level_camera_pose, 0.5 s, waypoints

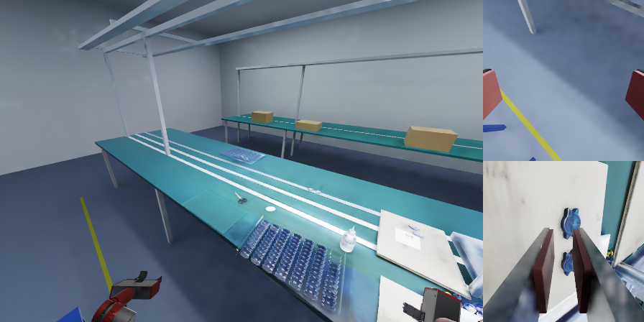R 554 644 266, 40 78 48, 50 -62 60, 13. L -433 836 483, -2 69 72, 100 3 1, 92. Base. Camera 727, 0 41 91, 100 -1 0
R638661317540578548550438560013 L392709371498569572600503501092 B500500500

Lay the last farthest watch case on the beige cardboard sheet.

R612660352507598520557480580011 L392709371498569573600503501092 B500500501
